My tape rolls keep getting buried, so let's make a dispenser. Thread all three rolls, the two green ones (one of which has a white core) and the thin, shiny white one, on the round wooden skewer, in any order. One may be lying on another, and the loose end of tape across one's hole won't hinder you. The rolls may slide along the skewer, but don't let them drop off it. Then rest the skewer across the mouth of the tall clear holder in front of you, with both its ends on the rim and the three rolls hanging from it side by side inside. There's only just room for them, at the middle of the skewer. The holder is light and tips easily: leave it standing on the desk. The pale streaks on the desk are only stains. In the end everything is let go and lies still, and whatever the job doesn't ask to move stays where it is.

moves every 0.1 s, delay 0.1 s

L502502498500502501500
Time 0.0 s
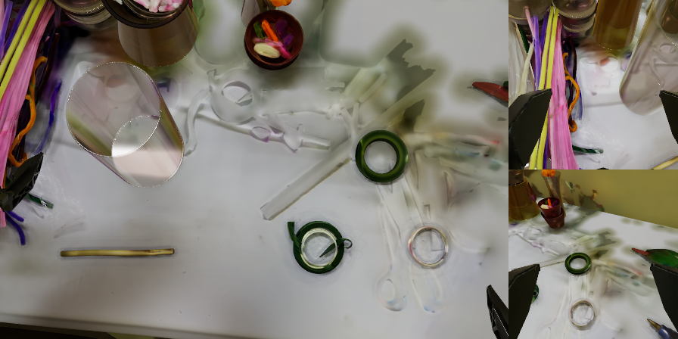C581 R575663249465530589593503535082e560670184 L441671282534561572592493462082e434662216

L503505495499505501500
L507510490499511503500
L511512486499516504500
L513515483499520505500
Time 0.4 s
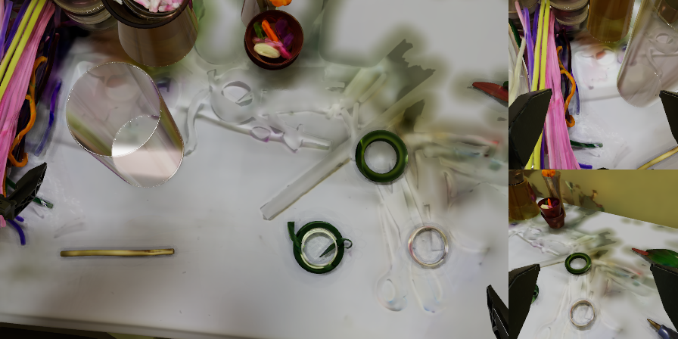C581 R575663249465530589593503535082e560670184 L442674279537563568590494456082e433662213

L515515482499521505500
L515516481499522505500
L515516480499522505500
L514517480499523506500
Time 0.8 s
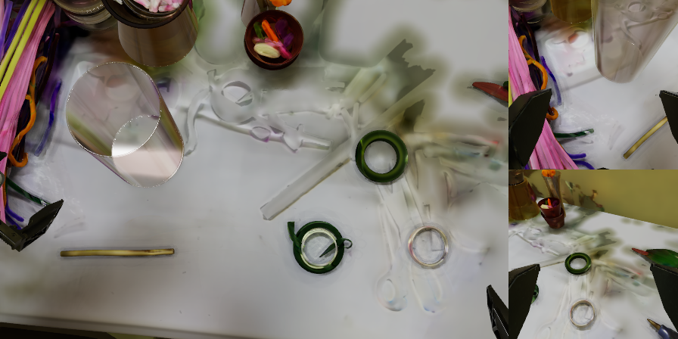C581 R575663249465530589593503535082e560670184 L446681272549567556577496436082e433662207

L514518481499522506500
L513520482498522506500
L513521482498522505500
L511524483498522505500
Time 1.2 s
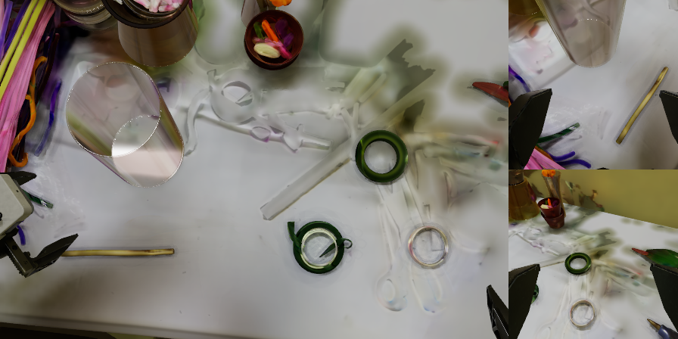C581 R575663249465530589593503535082e560670184 L451687265558571540558499419082e432661203

L510525484498522505500
L510526484497522506500e496493502
L509525485497521505500e495492504
L507517489498515503500
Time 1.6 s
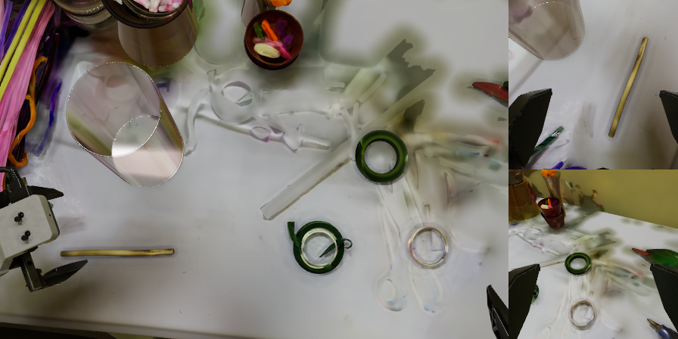C581 R575663249465530589593503535082e560670184 L454696259560577522535500406082e432661203

L508514491499511500500
L506511493500509501500
L504511494500508502500
L504510495499506501500e498496502
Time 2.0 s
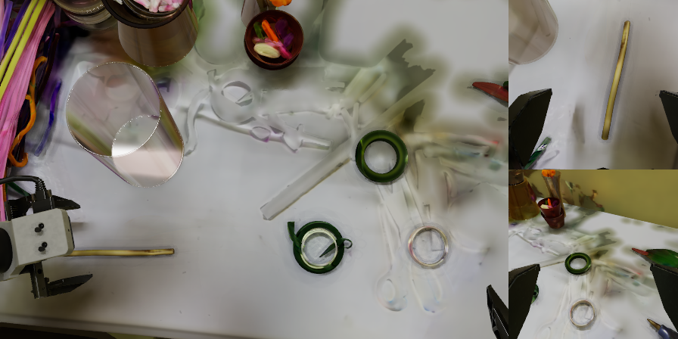C581 R575663249465530589593503535082e560670184 L456702256561578513522499402082e432660204

L504508495499505501500e497495502
L504506496499504500500
L505505497500503499500
L503506497501503500500
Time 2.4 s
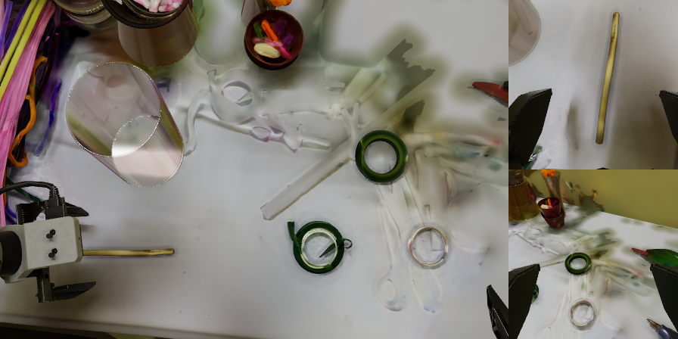C581 R575663249465530589593503535082e560670184 L457705254560580508516498401082e431659205

L502505498
L501503499
L501501499
hold
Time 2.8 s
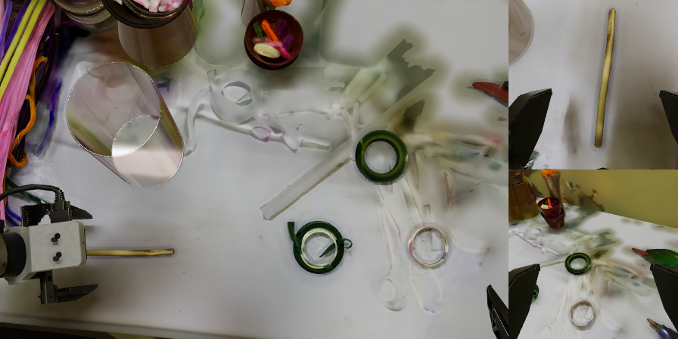C581 R575663249465530589593503535082e560670184 L458706254559580507513499401082e431660205

hold
hold
hold
hold
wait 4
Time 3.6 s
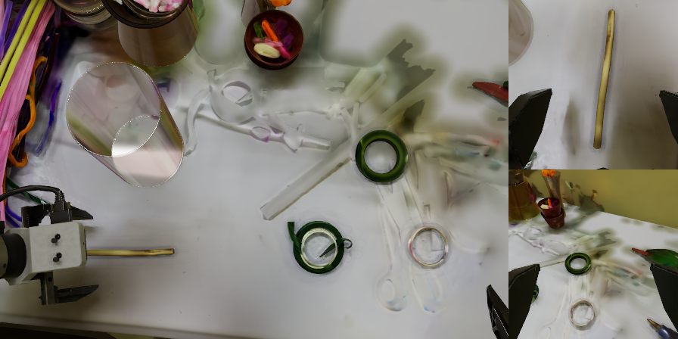C581 R575663249465530589593503535082e560670184 L458706253560580507514499401082e432660205

hold
L499504500499500500460
L498508501499500500460
L496516500499500500464
L494520499499501501483
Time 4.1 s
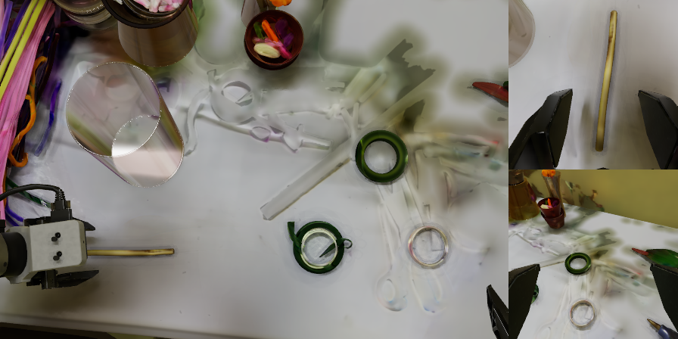C581 R575663249465530589593503535082e560670184 L458707254561579507514499401045e432661205

L494519499499501501494
L495517499
L497514498
L498513498
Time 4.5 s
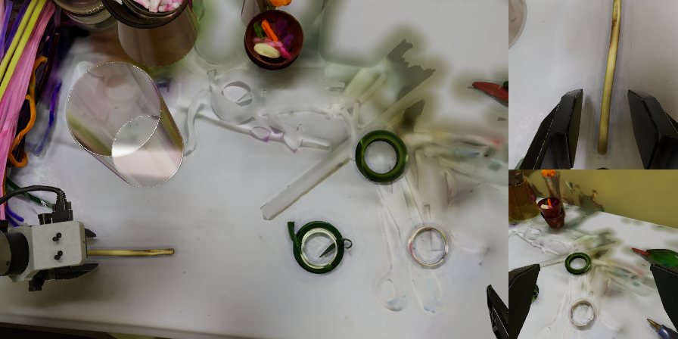C581 R575663249465530589593503535082e560670184 L457713254561579507513499401034e434663207

L498511499
L498511499
L498510499
L499508498
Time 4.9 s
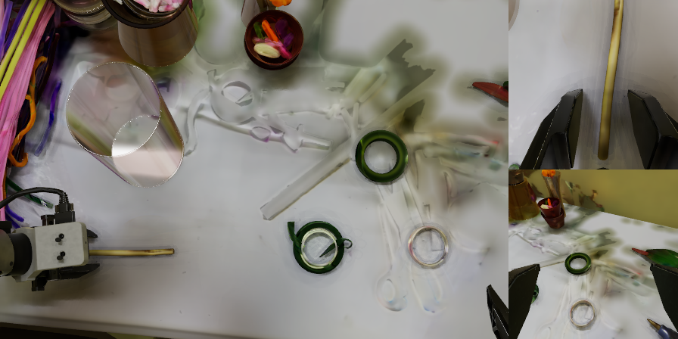C581 R575663249465530589593503535082e560670184 L456716254561579507513499401034e435664208

L499506499
L499506498
L499506498499500501467
L499505497498500501467
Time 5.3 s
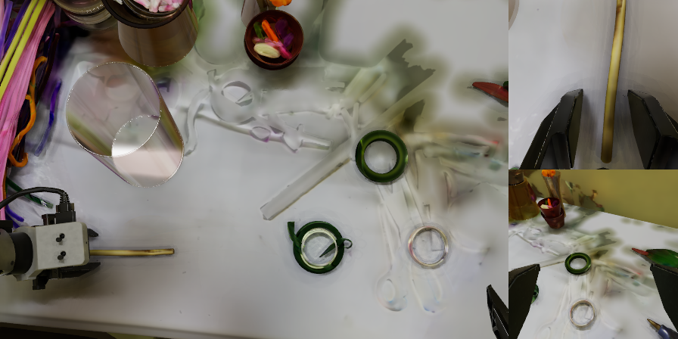C581 R575663249465530589593503535082e560670184 L457717255561579508512500401027e435665208

L499505496498500501480
L498505497498499501493
L498505497498499501493
L498505497498499501493
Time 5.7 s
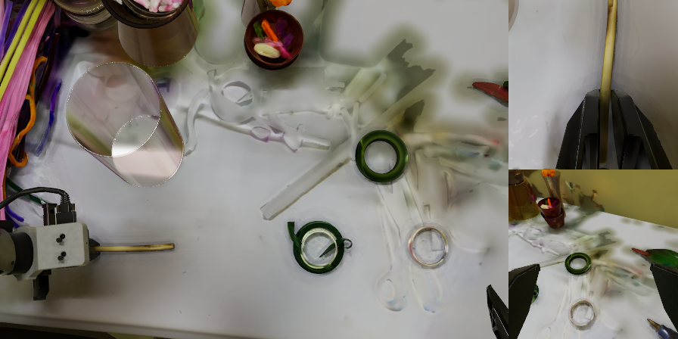C581 R575663249465530589593503535082e560670184 L457717255562578507512500401008e435665208

L499505497
L499505497
L499505497
L499505497
L499505497
L499505497
L499505497
L499505497
L499505497
L499505497
L499505497
L499505497
L499505497
L499501497
L499496497
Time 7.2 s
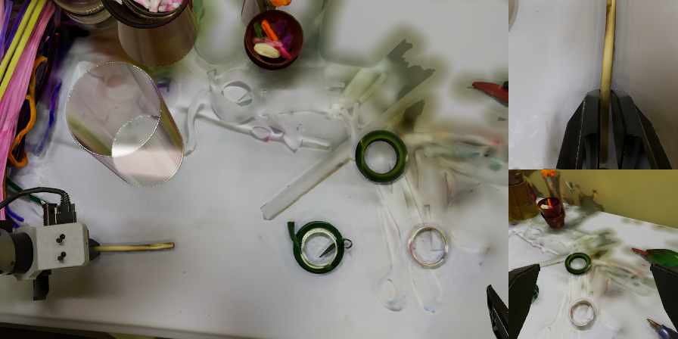C581 R575663249465530589593503535082e560670184 L457717255562578507512500401008e435665208

L503485497
L506476497499500500494
L519465501501500497494
L529461502501500494494
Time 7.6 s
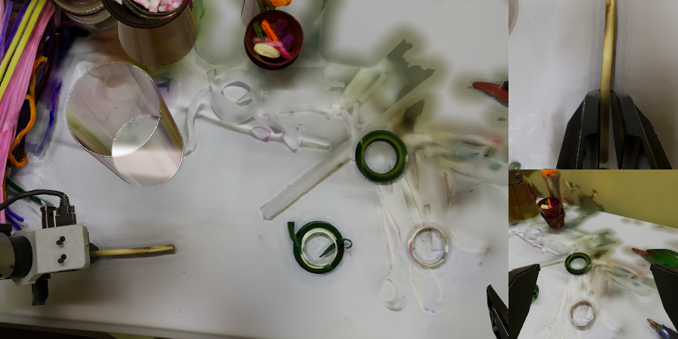C581 R575663249465530589593503535082e560670184 L458713253561579507513498401008e433663206

L539459502502499493494
L544460502502499492494
L544466501502499493494
L541472501501499494494
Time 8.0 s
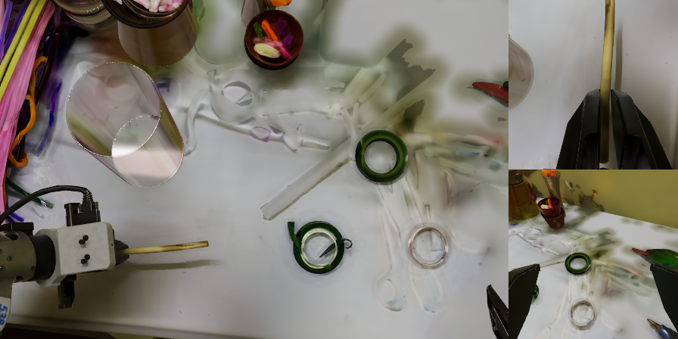C581 R575663249465530589593503535082e560670184 L471700253567574509514499401008e432661204

L536478501500499494494
L531484499499500495494
L526489499499500496494
L522492499
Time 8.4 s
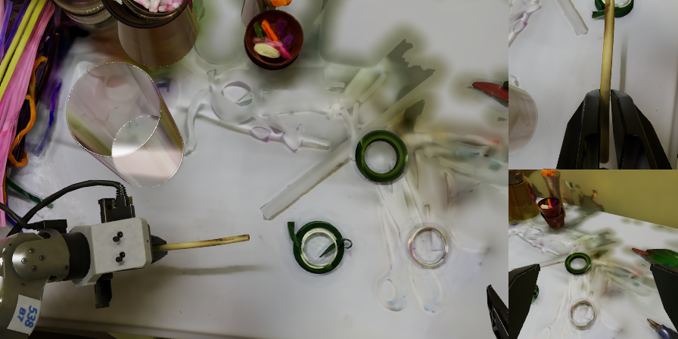C581 R575663249465530589593503535082e560670184 L483692254572569511516499401008e434663208

L518494499500500498494
L514496498
L511497498500500498494
L510496499
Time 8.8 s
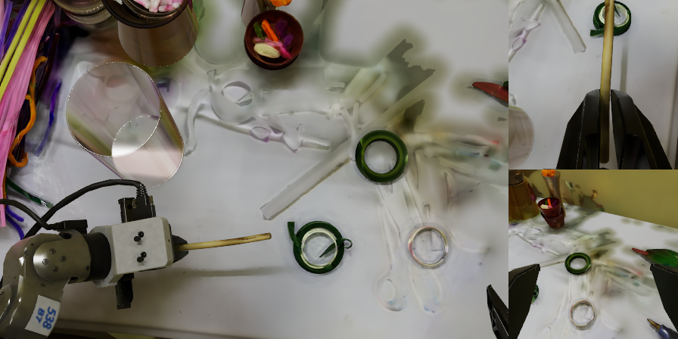C581 R575663249465530589593503535082e560670184 L488690254573567511517499401008e435665210

L509496499
L509496500500501499494
L509497499
L508497499
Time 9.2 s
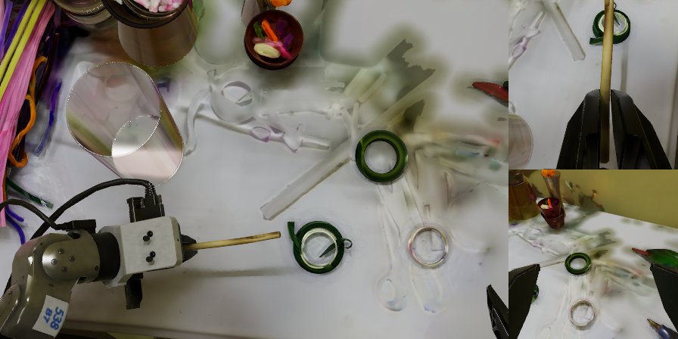C581 R575663249465530589593503535082e560670184 L491689255574566512517498401007e436666212

L506498499
L503499499
L502499499
L502499499
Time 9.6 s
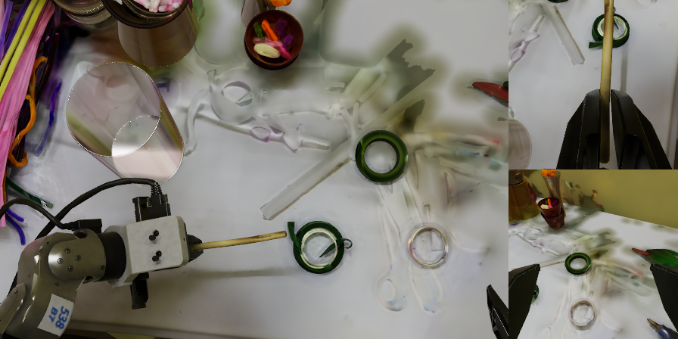C581 R575663249465530589593503535082e560670184 L492688255574566511517498401007e436666213

L502499499
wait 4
R500501501e501500500
R499503505500498499500e503499502
R497507510499495499500e507498504
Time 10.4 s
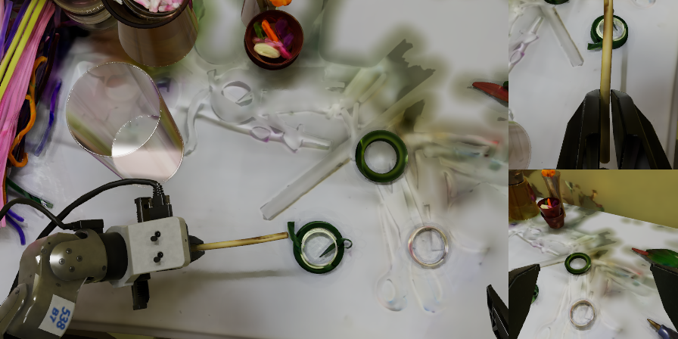C581 R575663249465530589593503536082e561670185 L493688254574566511516498401007e436666213

R496511515498491498500e511497506
R494516520497489497500e514496508
R491522522496488496500e515495510
R488527523495486495500e515494510
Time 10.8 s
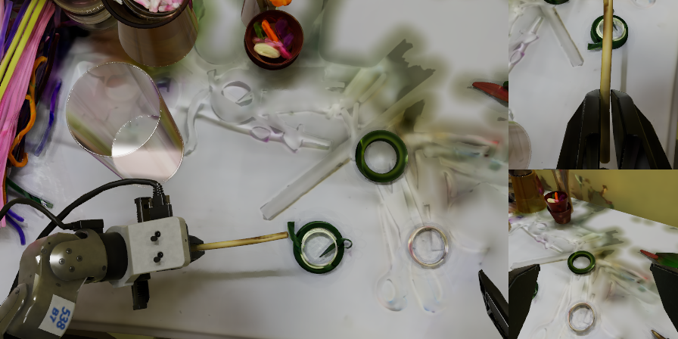C581 R573667254457533584589502545082e564668186 L493688254574566511516498401007e437666213

R486533521494485493500e517493512
R484538519492484492500e517492513
R483542514491484491500e516491513
R484545509490484490500e516490513
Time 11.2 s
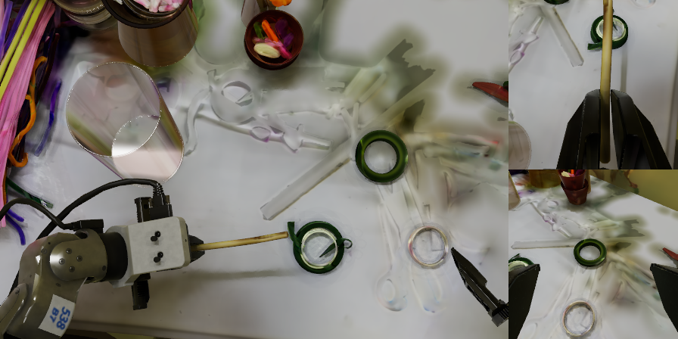C581 R568679261446543572580500560082e570666190 L493688254574566511516498401007e437666213

R487546502490485489500e514490512
R489545497490485489500e513490512
R493542493491486489500e511491511
R496537490492488490500e510491510
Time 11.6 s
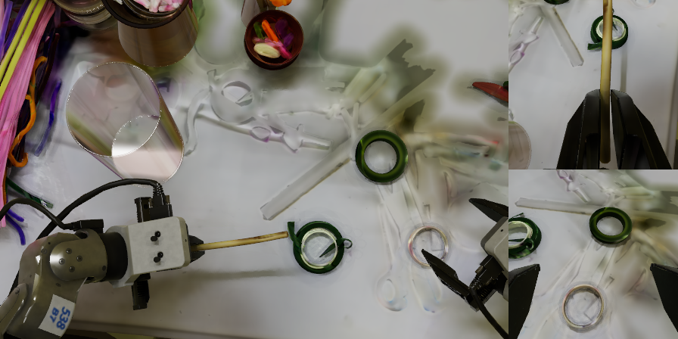C581 R564695262440558555568500573082e575663194 L493688254574566511516498401007e437666213

R499531489493490491500e508493507
R501522490495492493500e506494506
R502513495498495495500e504496504
R502505499500497497500e502498503
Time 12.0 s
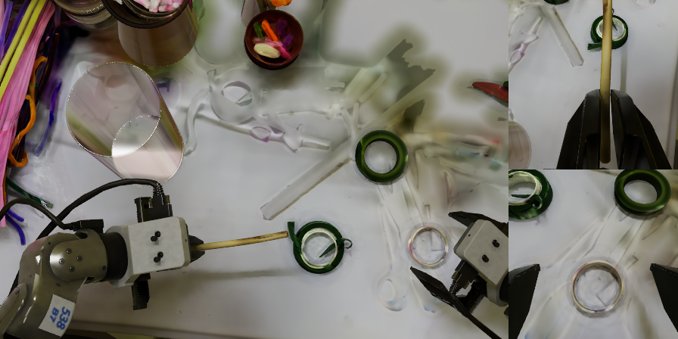C581 R563705258440568542559502581082e577660196 L493688254574566511516498401007e437666213

R502500502
R502498503
R502497503
R502497503
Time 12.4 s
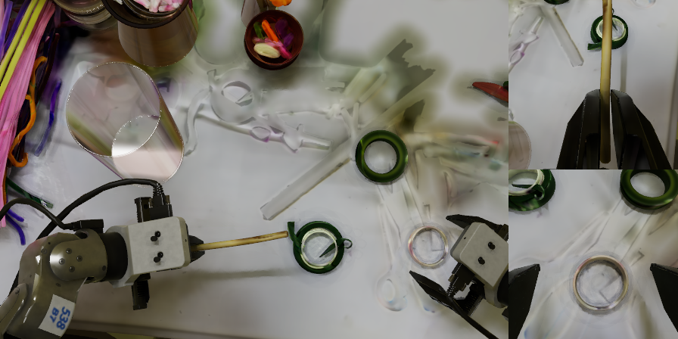C581 R563707257440569541558502582082e578660196 L493688254574566511516498401007e437666213

R502497503
R502497503
R502498503
R501498502
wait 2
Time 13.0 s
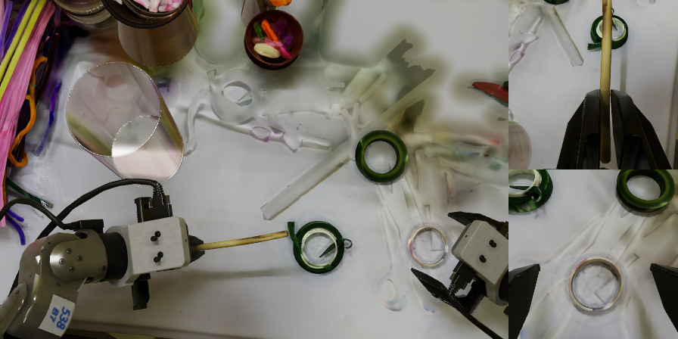C581 R563706258441569541557500582082e578660197 L493688254574566511516498401007e437666213

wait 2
R501505499
R503510498
R503514498
R501516497
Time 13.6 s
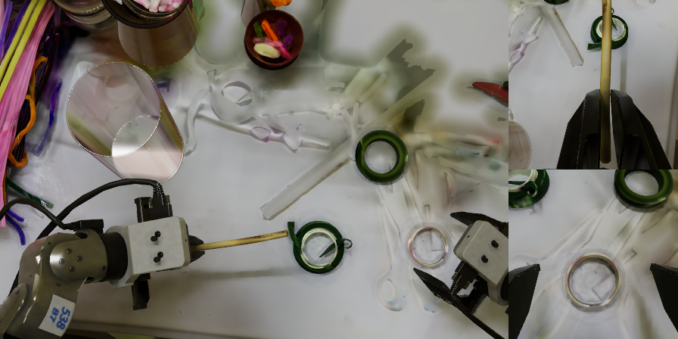C581 R565708258441569542558500582082e578660197 L493688254574566511516498401007e437666213

R500515498
R500514498
R499510498
R499510498
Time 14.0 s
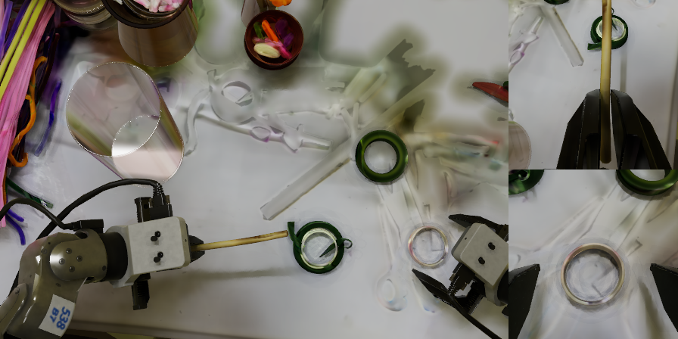C581 R565712258441569542558500582082e576662199 L493688254574566511516498401007e437666213

R498509499
R497510499
R497509498
R497508498
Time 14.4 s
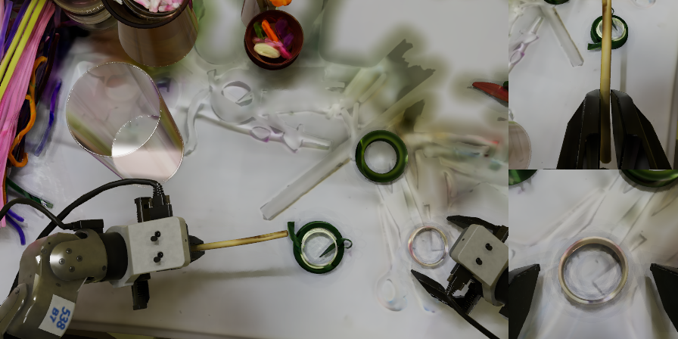C581 R565714257441570542558500582082e576663200 L493688254574566511516498401007e437666213

R498506499
R498505500500500501460
R497503500500500501460
R497502499500500501460
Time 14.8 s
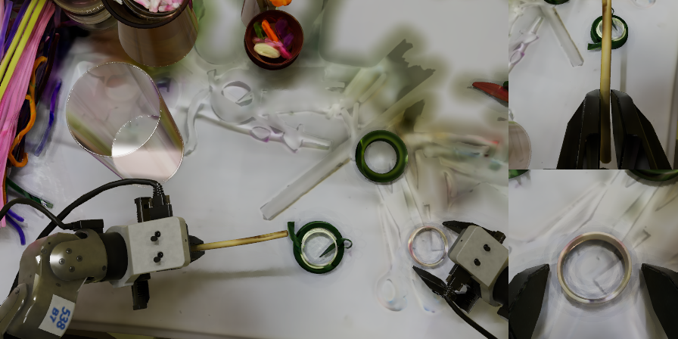C581 R566716257441569542558500582060e575664200 L493688254574566511516498401007e437666213

R497502499500499500460
R497502499500499500460
R497501499499499500460
R498495500
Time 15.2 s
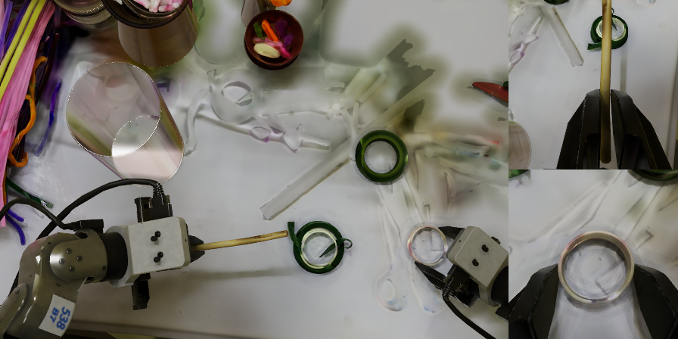C581 R565716257441569541557500582052e575664200 L493688254574566511516498401007e437666213

R499491500
R500486500
R502484501
R501488502
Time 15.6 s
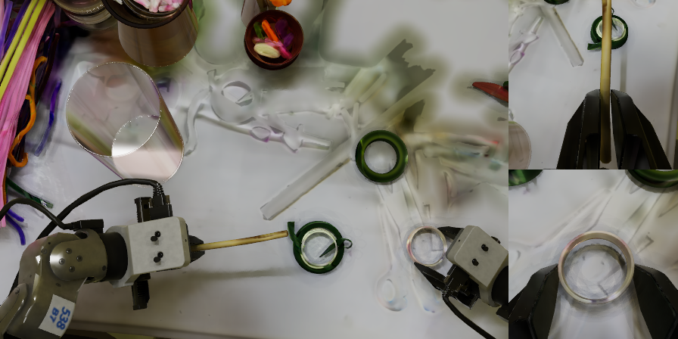C581 R564714257441570540557501582052e576663199 L493688254574566511516498401007e437666213

R501493502
R502497501
R503498501
R502498500
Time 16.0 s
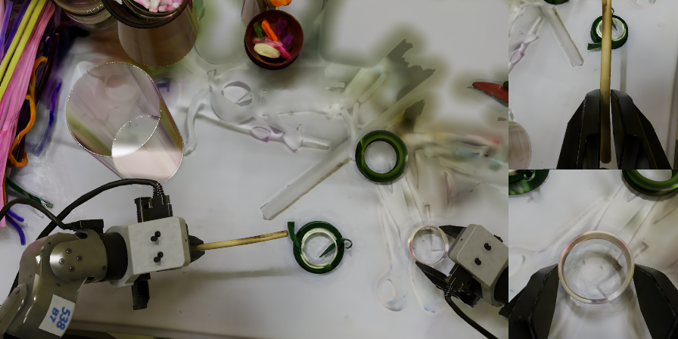C581 R564712257441570540557501582052e576662198 L493688254574566511516498401007e437666213

R503498501
R502499500
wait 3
R496499501500501502490e499501500
R486497502500501509490e498503501
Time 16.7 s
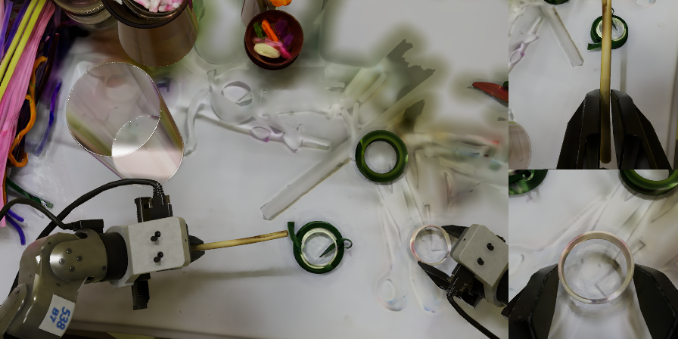C581 R565711257441570541557501582052e576662198 L493688254574566511516498401007e437666213

R470492504499502518490e495506502
R454488505497502528490e492510504
R443481506496502535490e490512505
R438472506495501541490e489512507
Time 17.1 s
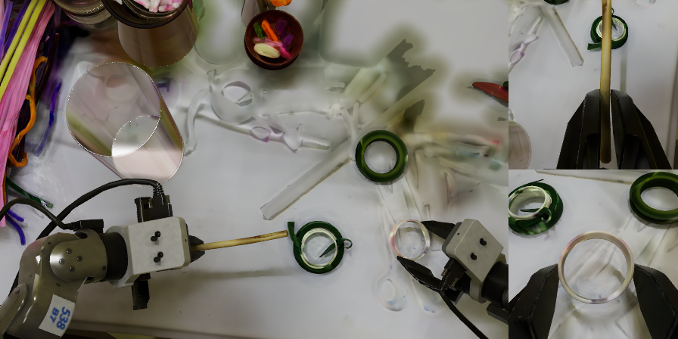C581 R555708259428555542558514580052e575664199 L493688254574566511516498401007e437666213

R436465504494500545490e487513507
R439459502493498547490e486513507
R444456500492496546490e486512508
R453456499492495542490e487510508
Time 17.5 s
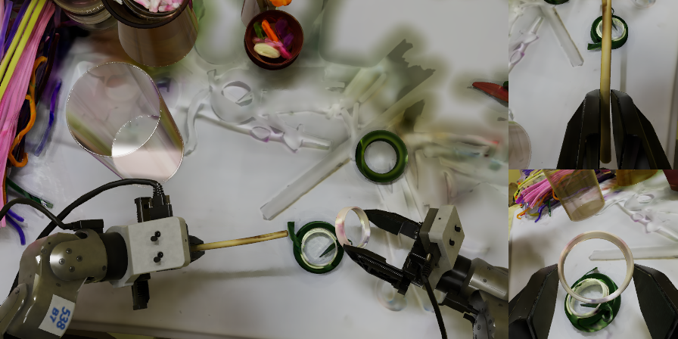C581 R535697261410514541543546578052e571668202 L493688254574566511516498401007e437666213

R462459498493494537490e489509507
R471466497495494530490e490507506
R481477497497495520490e493505504
R488488497498497510490e496503502
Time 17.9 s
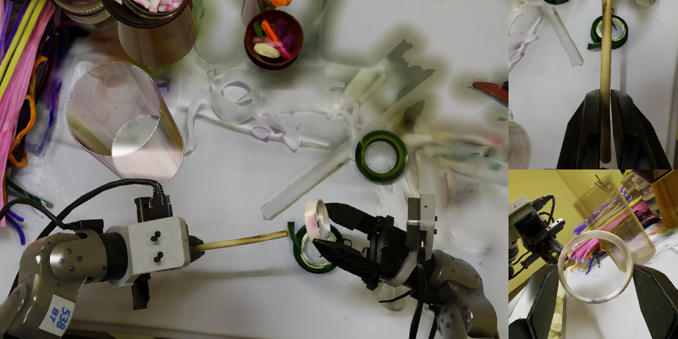C581 R524684262410480538518563576052e567671204 L493688254574566511516498401007e437666213

R493494498499498504490
R494496498
R495498498
R495499498
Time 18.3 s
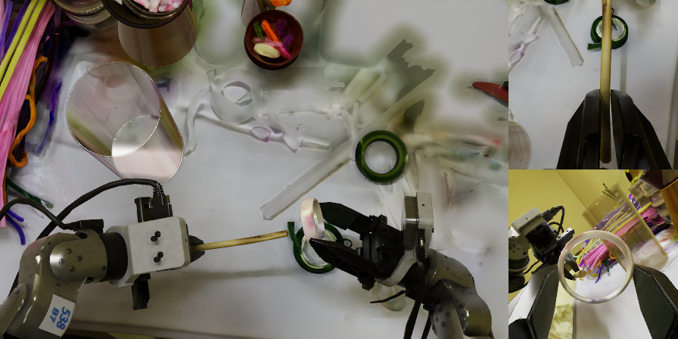C581 R523682262410476537514564575052e567671204 L493688254574566511516498401007e437666213

R495499498
R496499499
R497499499
hold
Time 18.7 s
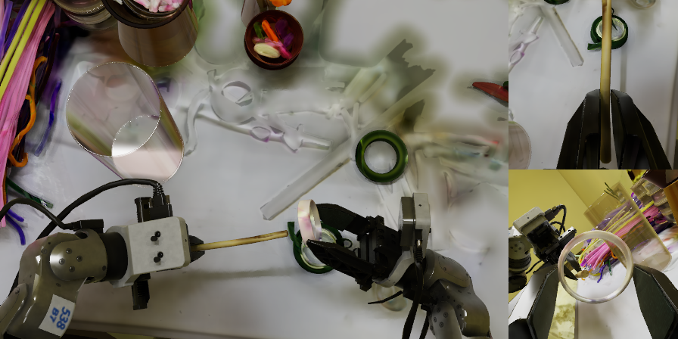C581 R522682261410475536512565575052e567671204 L493688254574566511516498401007e437666213

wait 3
R498501499
R496503497
R492506495
R489508493
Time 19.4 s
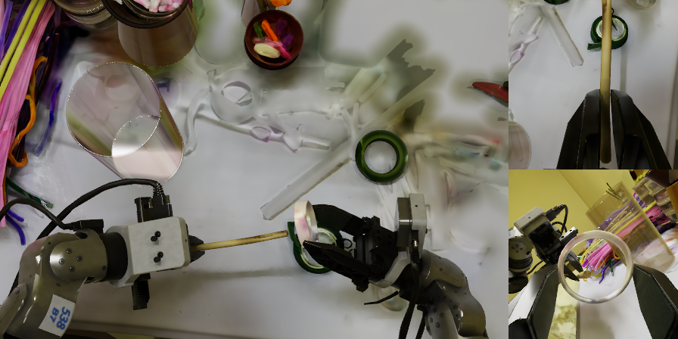C581 R521682261410474536511565575052e566672204 L493688254574566511516498401007e437666213

R487510492
R491508494
R490507495
R488507495
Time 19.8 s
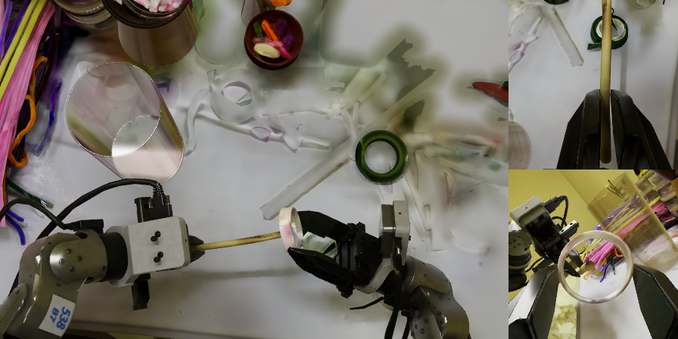C581 R517684259410474536511564576052e564673203 L493688254574566511516498401007e437666213

R485508494
R485509494
R487507495
R487507495
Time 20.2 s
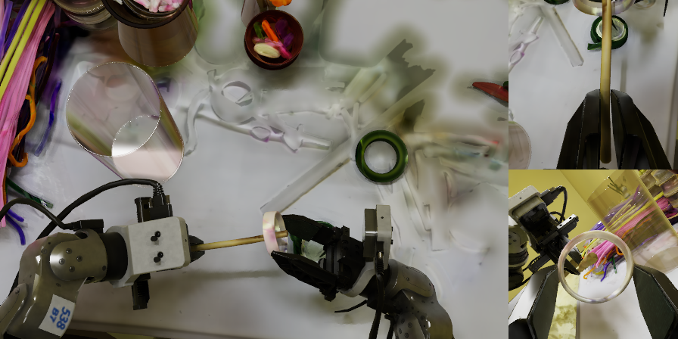C581 R512686258410474536512564576052e561674202 L493688254574566511516498401007e437666213

R487507495
R486507495
R487507495
R488507495
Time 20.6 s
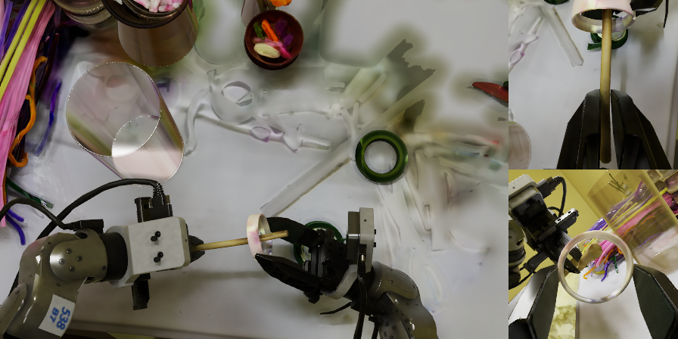C581 R508687257410474536512564576052e559675202 L493688254574566511516498401007e437666213

R490506495
R491506496
R491506496
R491506496
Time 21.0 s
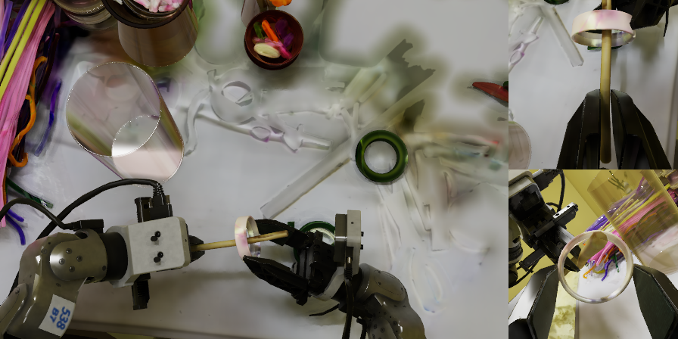C581 R504688257410474536512564576052e557676202 L493688254574566511516498401007e437666213

R492505496
R492504496
R492503497
R493503497
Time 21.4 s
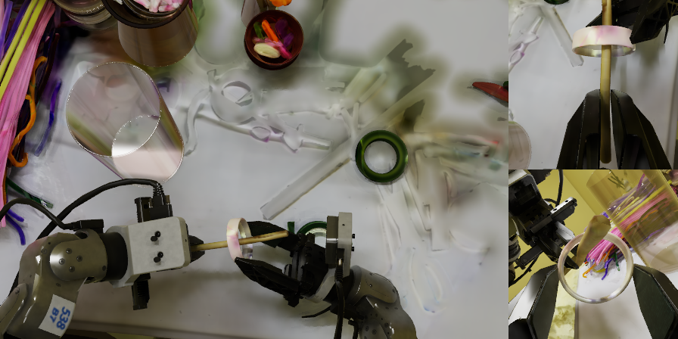C581 R502689256410474536512565575052e555677202 L493688254574566511516498401007e437666213

R494503497
R494503497
R493503497
R493503496
